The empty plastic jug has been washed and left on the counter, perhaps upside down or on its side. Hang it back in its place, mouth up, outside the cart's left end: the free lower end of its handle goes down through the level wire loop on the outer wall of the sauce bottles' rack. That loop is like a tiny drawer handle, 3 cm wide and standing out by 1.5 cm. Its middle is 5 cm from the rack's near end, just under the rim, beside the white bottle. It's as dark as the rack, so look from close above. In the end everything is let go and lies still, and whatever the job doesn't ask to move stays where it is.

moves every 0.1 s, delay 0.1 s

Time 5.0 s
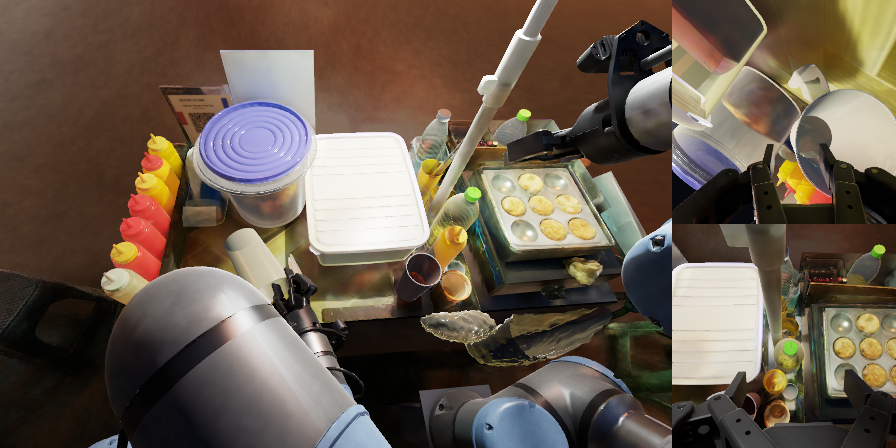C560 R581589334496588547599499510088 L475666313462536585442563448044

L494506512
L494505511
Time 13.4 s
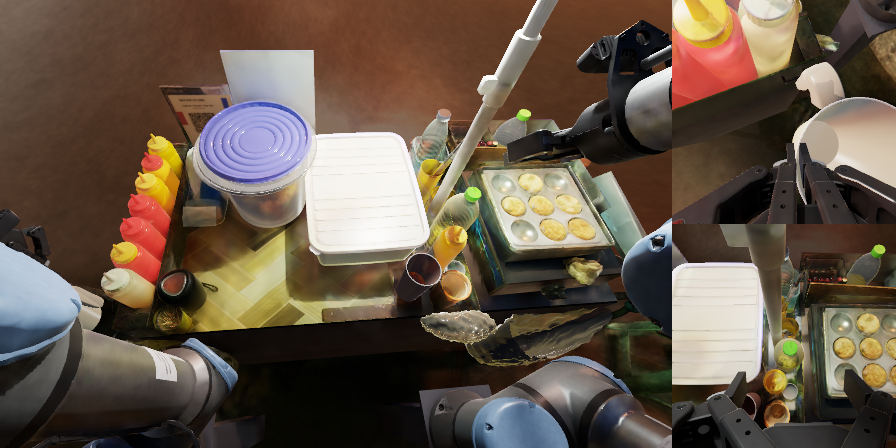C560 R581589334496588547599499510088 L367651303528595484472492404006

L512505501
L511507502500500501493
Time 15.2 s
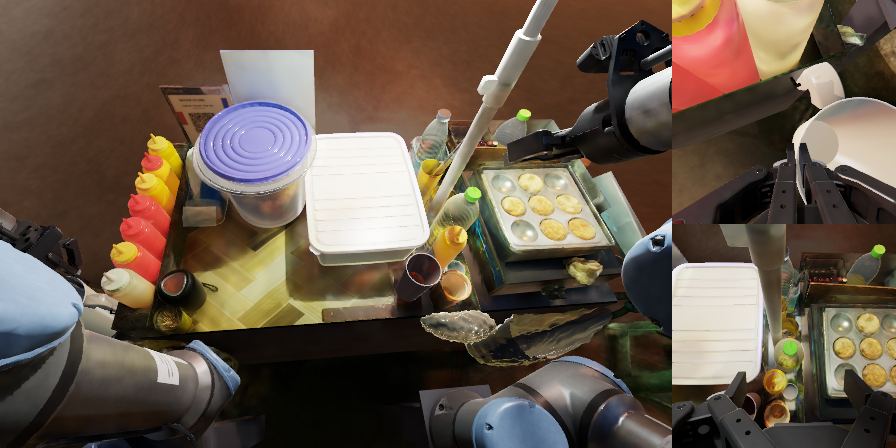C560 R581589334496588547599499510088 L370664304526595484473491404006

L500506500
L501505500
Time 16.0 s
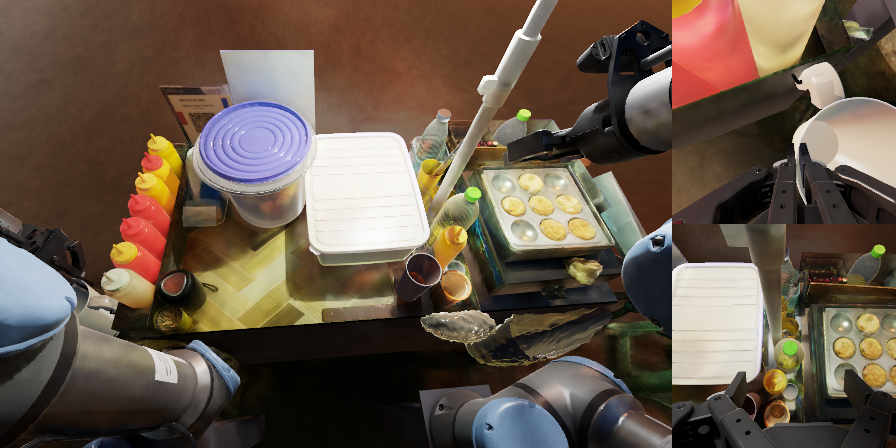C560 R581589334496588547599499510088 L370667304526595484473491404006

L500503500
L500502500
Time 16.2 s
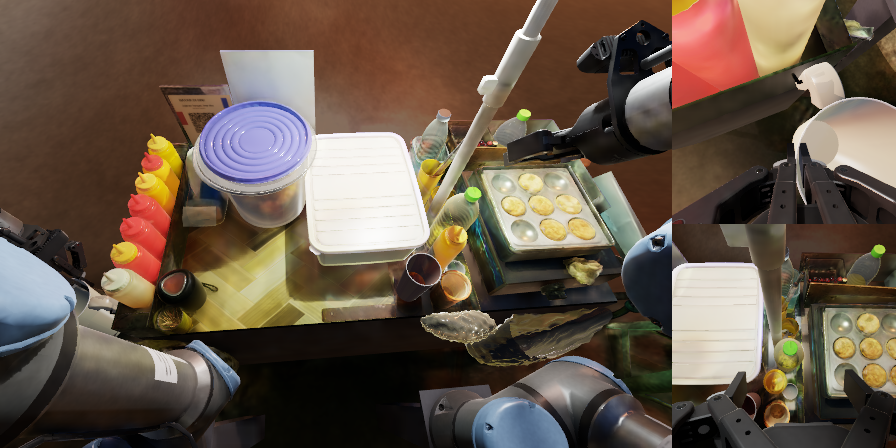C560 R581589334496588547599499510088 L370667304526595484473491404006

L500502500
L500503500
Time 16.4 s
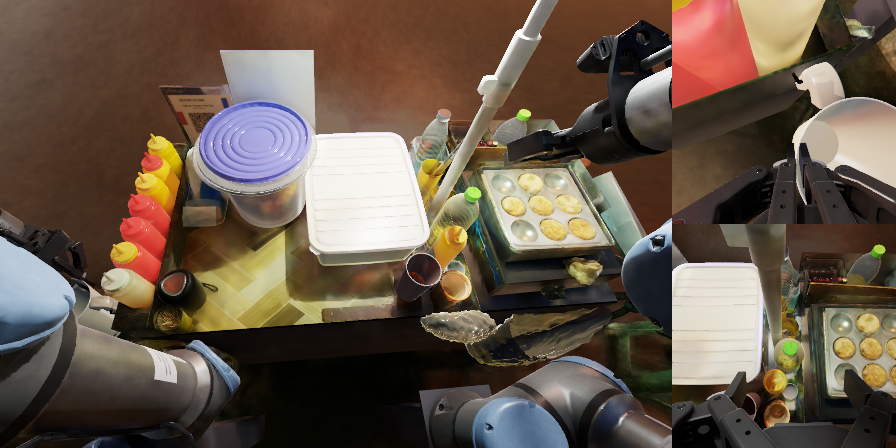C560 R581589334496588547599499510088 L370668304526595484473491404006

L500503500
L500503500
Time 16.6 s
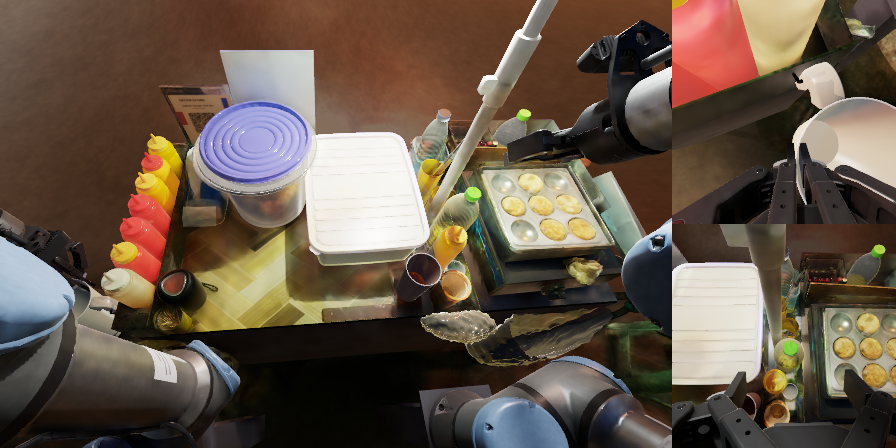C560 R581589334496588547599499510088 L370668304526595484473491404006

L500503500
L500503500
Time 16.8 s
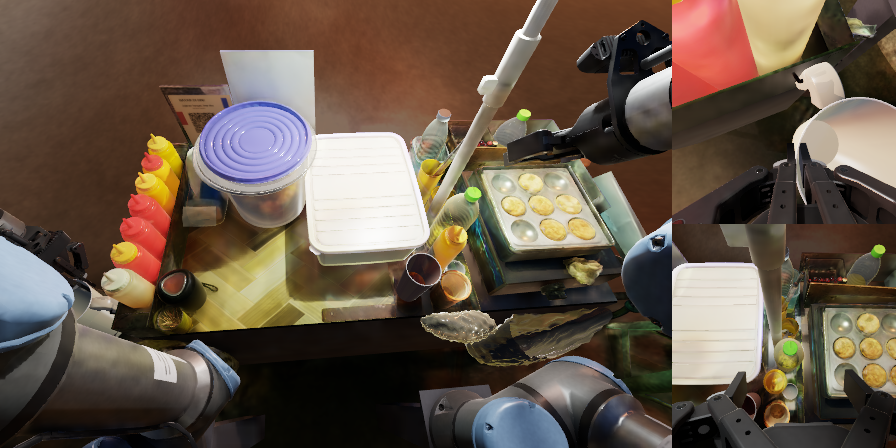C560 R581589334496588547599499510088 L371669304526595484473491404006

hold
hold
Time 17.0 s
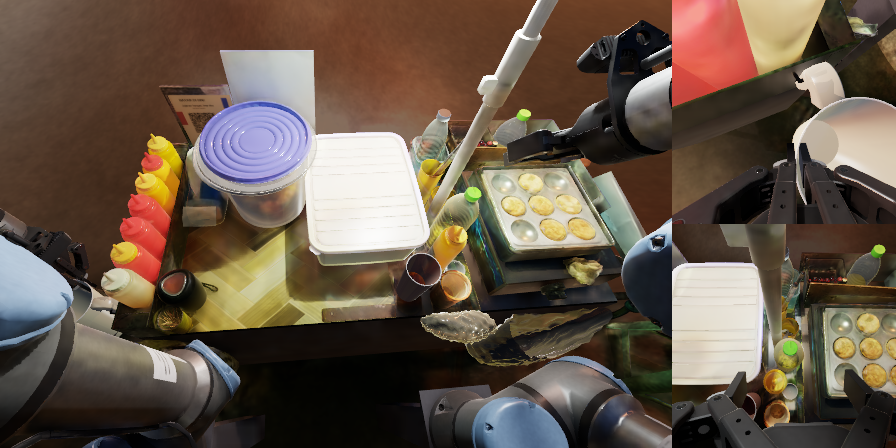C560 R581589334496588547599499510088 L371669304526595484473491404006

hold
hold
L499500500500500500535
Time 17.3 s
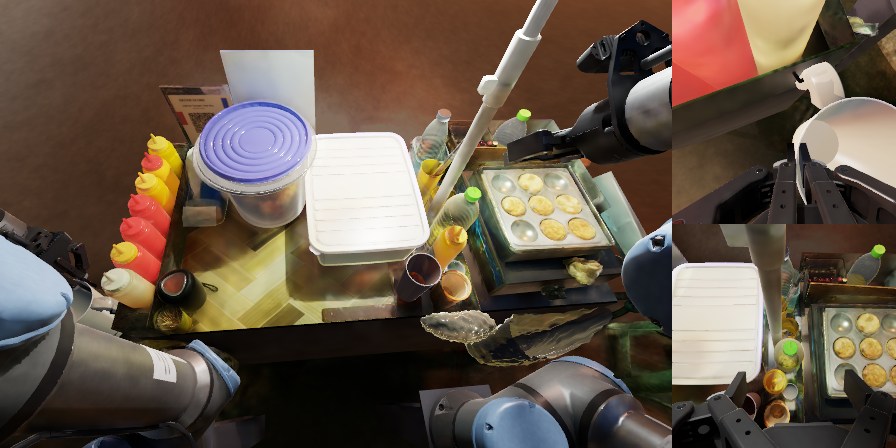C560 R581589334496588547599499510088 L371669304526595484473491404006

L500500500500500500535
L500500500500500500535
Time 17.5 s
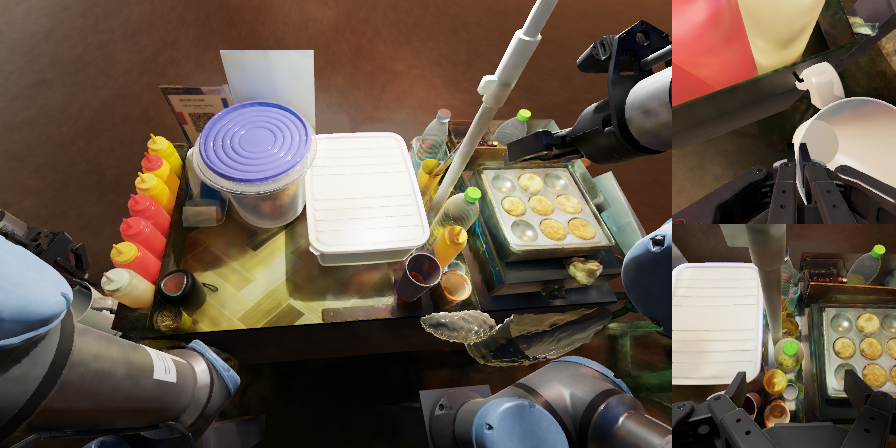C560 R581589334496588547599499510088 L370669304526595484473491404017

L500500501500500500524
L500500500500500500511
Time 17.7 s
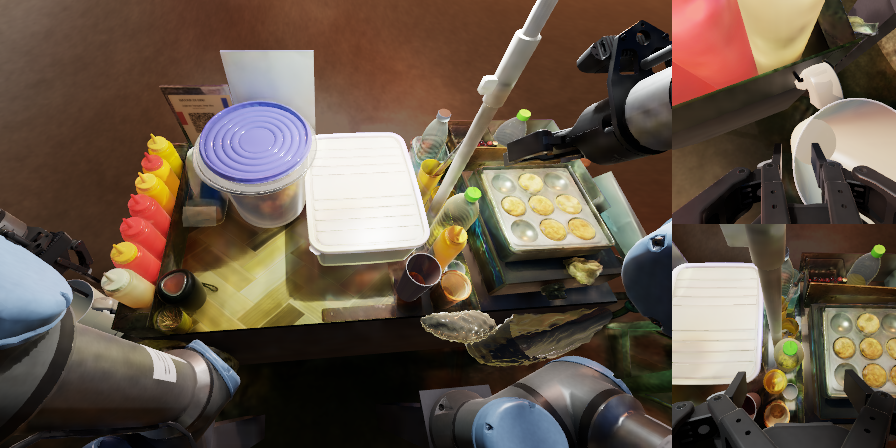C560 R581589334496588547599499510088 L370669304526595484473491404041

hold
hold
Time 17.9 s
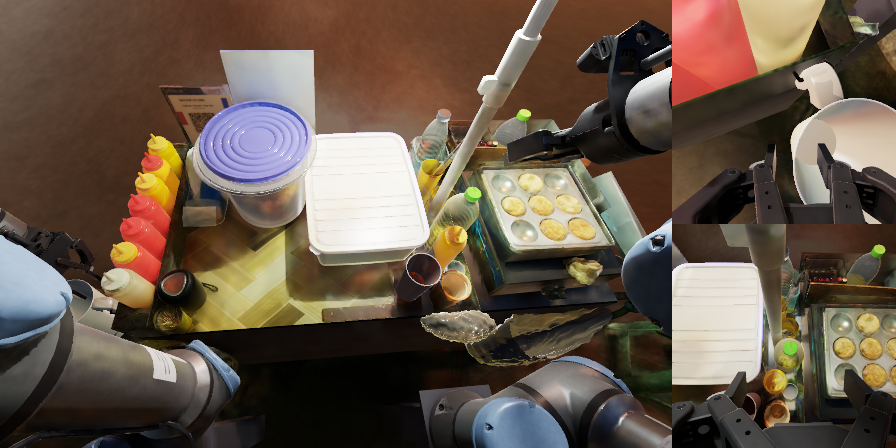C560 R581589334496588547599499510088 L370669304526595484473491404041

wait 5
L499491501
L498482502
L495465503
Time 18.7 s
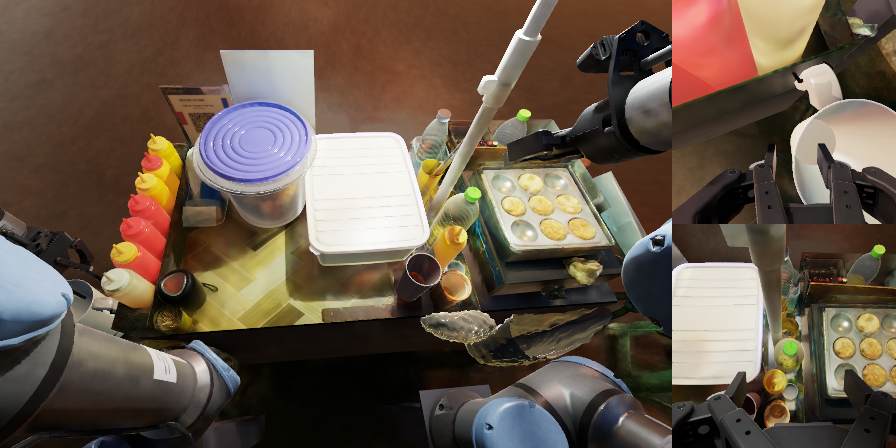C560 R581589334496588547599499510088 L370666304526595484473491404041

L494456504
L492449505
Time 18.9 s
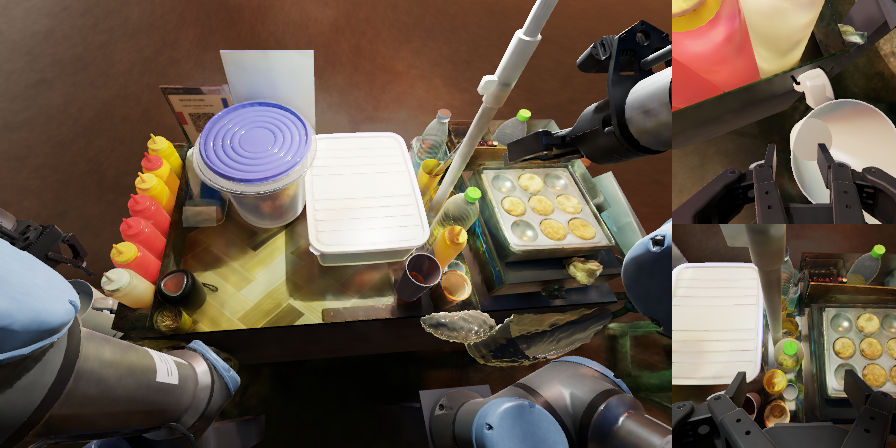C560 R581589334496588547599499510088 L369659305526595484473491404041

L493449505
L494459503
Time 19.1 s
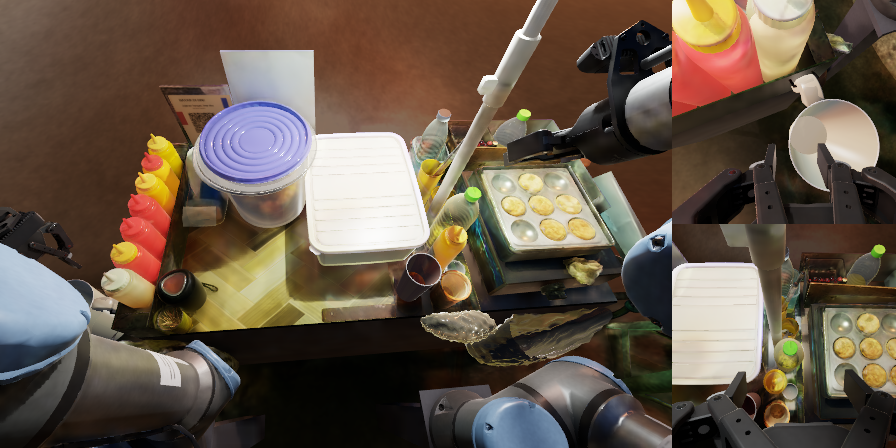C560 R581589334496588547599499510088 L368650305526595484473491404041

L496468502
L497485501
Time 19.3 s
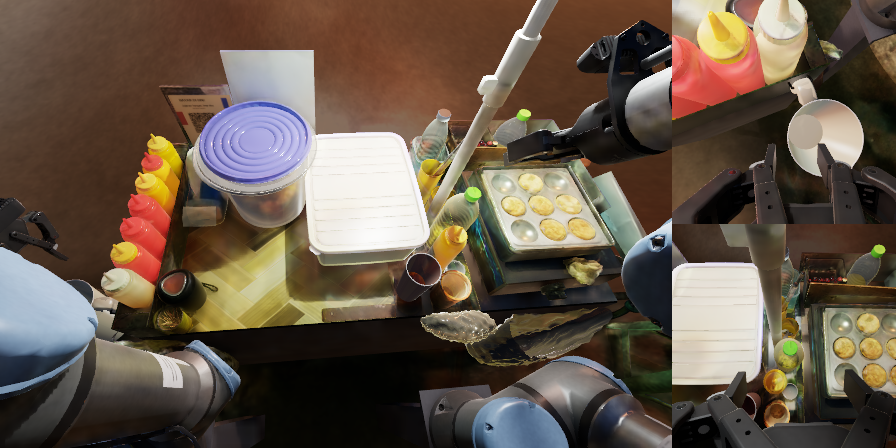C560 R581589334496588547599499510088 L367644306526595484473491404041

L498493501
hold
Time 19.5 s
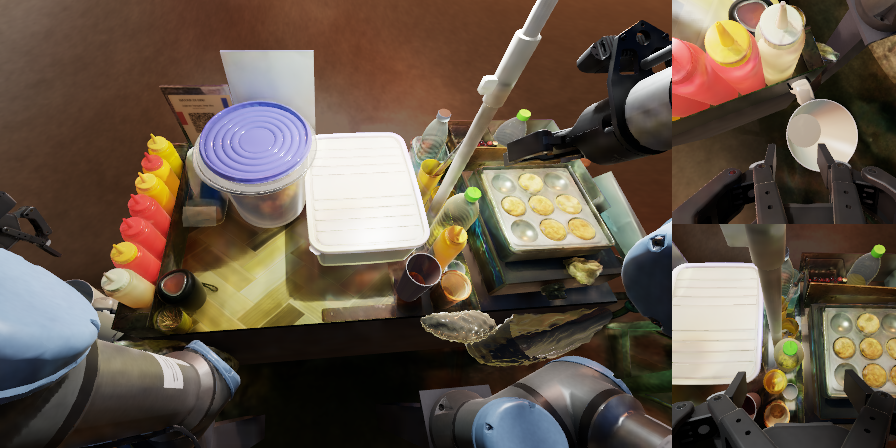C560 R581589334496588547599499510088 L367642306526595484473491404041

hold
hold
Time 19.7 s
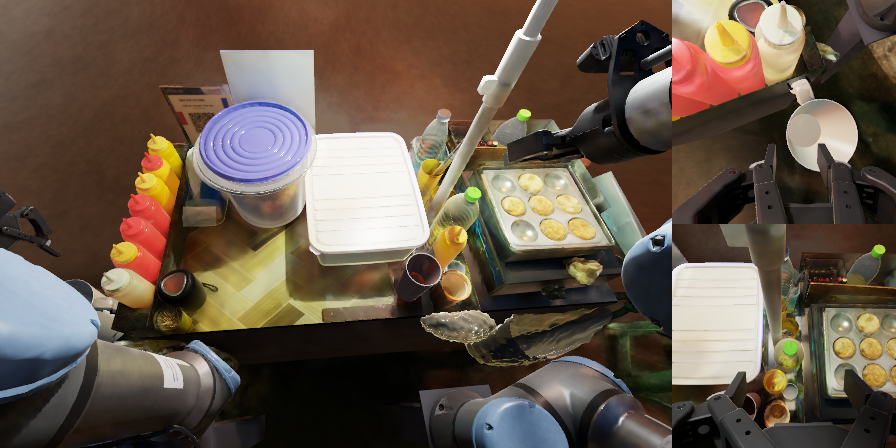C560 R581589334496588547599499510088 L367642306526595484473491404041

hold
hold
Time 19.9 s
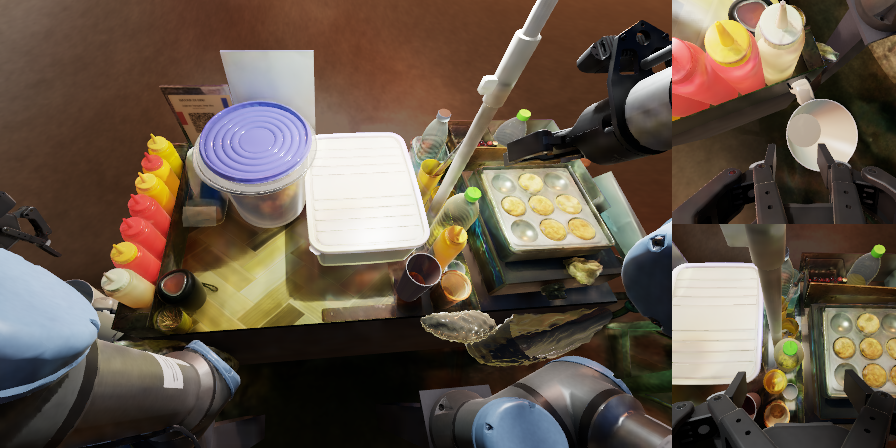C560 R581589334496588547599499510088 L367642306526595484473491404041

hold
hold
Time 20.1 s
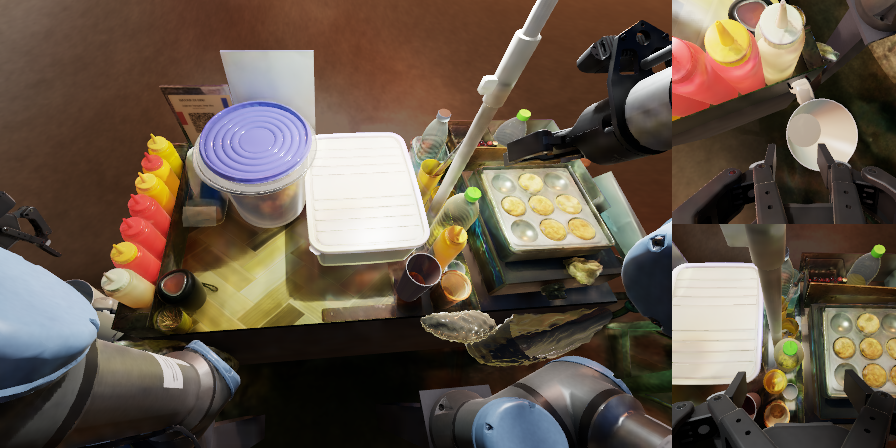C560 R581589334496588547599499510088 L367642306526595484473491404041

hold
hold
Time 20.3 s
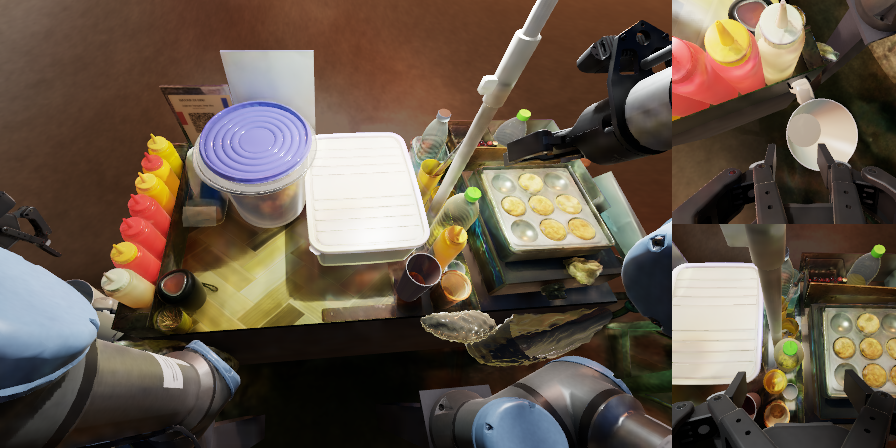C560 R581589334496588547599499510088 L367642306526595484473491404041

hold
hold
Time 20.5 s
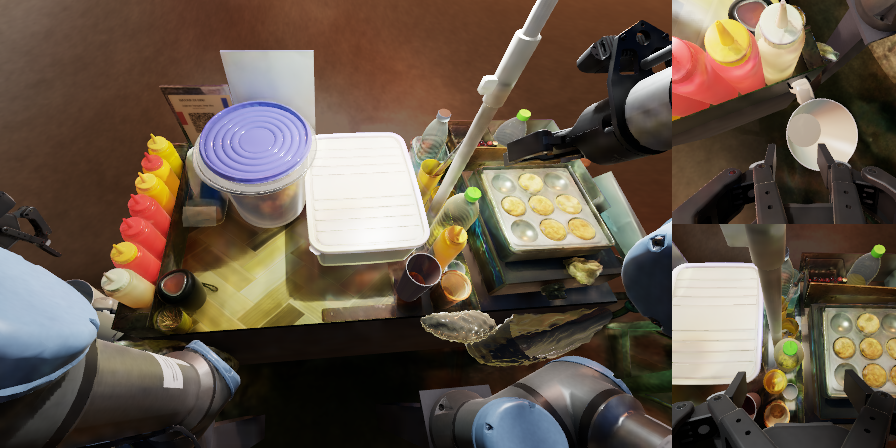C560 R581589334496588547599499510088 L367642306526595484473491404041

hold
hold
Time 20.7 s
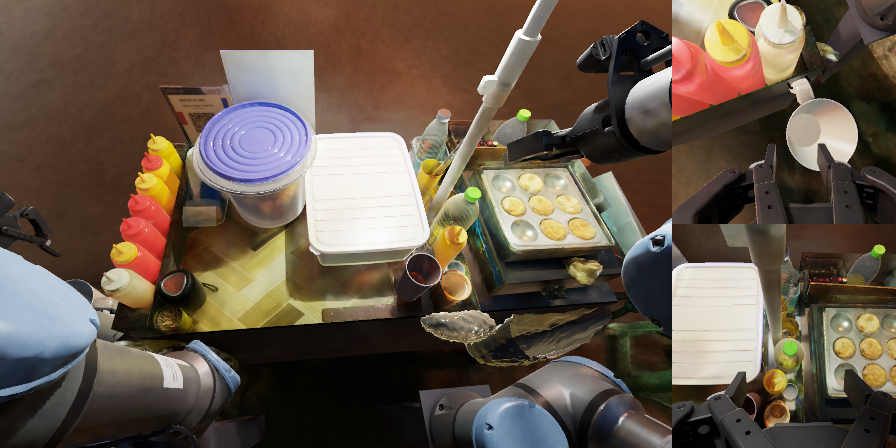C560 R581589334496588547599499510088 L367642306526595484473491404041

done
